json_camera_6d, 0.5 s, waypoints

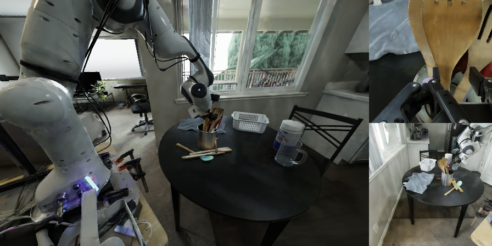R 161 -27 818, 29 33 90, 90 23 -38, 43. Camera 579, -3 -89 -46
{"arm": {"position": [0.161, -0.027, 0.818], "rotation": [0.332, -0.916, 0.226, 0.896, 0.231, -0.378], "gripper": 0.043}}

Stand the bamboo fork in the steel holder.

{"arm": {"position": [0.135, -0.083, 0.728], "rotation": [0.332, -0.916, 0.226, 0.898, 0.233, -0.374], "gripper": 0.043}}
